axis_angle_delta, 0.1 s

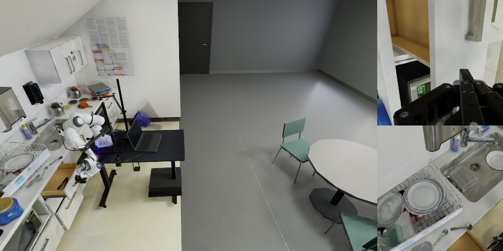R 99 540 -33, 79 3 -61, -62 0 -79, 0. Camera -948 1936 1553, -5 -83 -56, -100 6 0

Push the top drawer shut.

position: 2.4 1.4 -9.1; rotation: -0.22 -0.95 -0.22 7.2; gripper: 0.0
